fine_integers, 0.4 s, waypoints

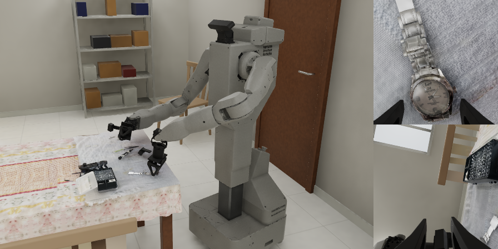R 682 -145 158, 64 76 -2, 15 -15 -98, 26. L 603 71 19, 10 -14 -98, -82 -57 0, 56. Base. Camera 1411 1510 879, -54 -77 -34, -82 57 0
68163,-14499,15835,-15837,3954,-7081,2597,60327,7136,1948,27094,-14127,2390,5621,0,0,0

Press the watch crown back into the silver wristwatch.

68214,-14594,15757,-15804,3968,-7148,2626,60049,7087,1948,27090,-14189,2401,5808,0,0,-1
